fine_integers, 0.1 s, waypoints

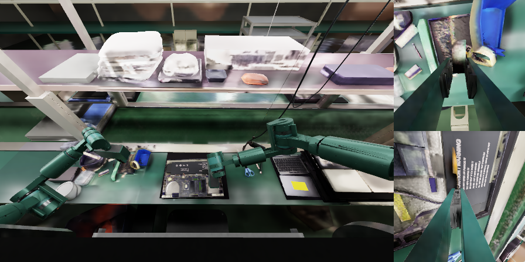R 385 -80 40, 42 2 -91, 91 3 42, 2. L 424 457 103, 7 -1 -100, -10 -100 0, 18. Base. Camera 60 1 821, 64 0 -77, 0 -100 0
38474,-7971,4041,19463,20224,4511,160,42445,45746,10340,31336,-1545,1133,1806,0,0,0

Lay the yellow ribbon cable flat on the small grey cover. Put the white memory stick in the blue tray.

38474,-7971,4041,19454,20304,4437,0,44836,41625,10329,31412,-617,852,532,-1,0,0
